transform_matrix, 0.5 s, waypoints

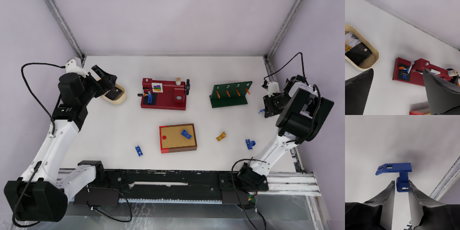R 325 -481 36, 29 14 -95, 36 -93 -2, 19. L 344 273 259, 95 -9 -30, 8 -86 51, 82. Camera -147 -22 874, 48 2 -88, 2 -100 -1
right matrix: 0.884 0.363 0.295 0.325 0.336 -0.932 0.138 -0.481 0.325 -0.023 -0.946 0.036; gripper: 0.019
left matrix: 0.308 0.078 0.948 0.344 0.504 -0.859 -0.093 0.273 0.807 0.506 -0.304 0.259; gripper: 0.082

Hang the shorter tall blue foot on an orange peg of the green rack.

right matrix: 0.875 0.364 0.320 0.330 0.342 -0.931 0.124 -0.483 0.343 0.001 -0.939 0.055; gripper: 0.000
left matrix: 0.307 0.078 0.948 0.344 0.504 -0.859 -0.093 0.273 0.807 0.506 -0.303 0.259
